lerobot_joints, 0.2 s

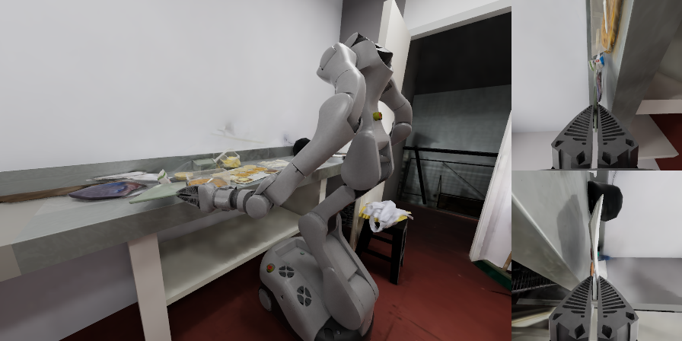R joints -107 -37 6 -83 -21 -29 -41, 335 -756 58, 65 -75 -6, 4 -4 100, 11. L joints 116 32 -23 -67 42 -13 44, 284 722 60, 89 46 -6, -5 -3 -100, 7. Camera -410 910 300, 76 -61 -22, -63 -78 0
{"right_j1.pos": -106.5, "right_j2.pos": -36.8, "right_j3.pos": 6.3, "right_j4.pos": -83.0, "right_j5.pos": -21.0, "right_j6.pos": -29.1, "right_j7.pos": -41.4, "right_grip.pos": 9, "left_j1.pos": 115.9, "left_j2.pos": 32.2, "left_j3.pos": -22.5, "left_j4.pos": -66.9, "left_j5.pos": 42.4, "left_j6.pos": -13.4, "left_j7.pos": 43.8, "left_grip.pos": 6}

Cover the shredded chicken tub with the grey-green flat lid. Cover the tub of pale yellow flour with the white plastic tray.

{"right_j1.pos": -106.7, "right_j2.pos": -36.8, "right_j3.pos": 6.3, "right_j4.pos": -83.3, "right_j5.pos": -21.1, "right_j6.pos": -29.3, "right_j7.pos": -41.5, "right_grip.pos": 0, "left_j1.pos": 116.2, "left_j2.pos": 32.0, "left_j3.pos": -22.6, "left_j4.pos": -67.3, "left_j5.pos": 42.4, "left_j6.pos": -13.2, "left_j7.pos": 43.8, "left_grip.pos": 0}
